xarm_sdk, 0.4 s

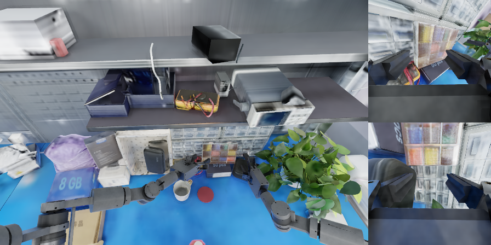R 635 -316 130, 96 10 -27, 27 -2 96, 65. L 636 -93 153, 67 -63 -40, -55 -78 31, 68. Base. Camera 104 4 932, 72 0 -70, -1 -100 -1
right.set_servo_cartesian([634.5, -316.2, 130.0, 105.7, -2.7, 95.2])
right.set_gripper_position(745)
left.set_servo_cartesian([635.8, -92.7, 152.6, 141.9, -59.8, -1.0])
left.set_gripper_position(782)
base.move(0.0, 0.0, 0.0)

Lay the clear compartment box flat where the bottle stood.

right.set_servo_cartesian([656.0, -312.3, 125.7, 105.6, -2.2, 95.3])
right.set_gripper_position(459)
left.set_servo_cartesian([655.0, -96.8, 140.1, 141.3, -59.5, -0.2])
left.set_gripper_position(569)
